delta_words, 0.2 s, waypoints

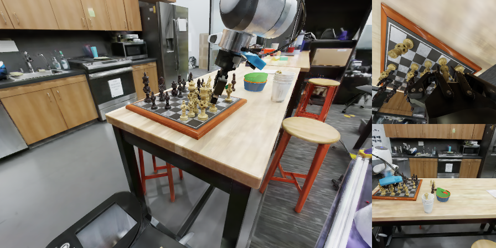R 98 205 553, -25 97 4, -16 0 -99, 37. Camera 273, -1 49 87, 100 2 0

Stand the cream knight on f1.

R right 1 up 1 near 2 tipaway 0 close 1
